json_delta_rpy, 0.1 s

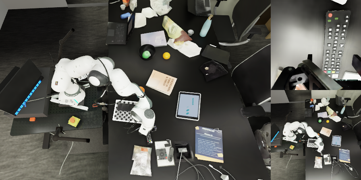R 576 -344 54, 0 -14 -99, 99 17 -2, 75. Camera 461 -681 1495, 3 46 -89, 100 -7 0

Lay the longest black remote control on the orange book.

{}
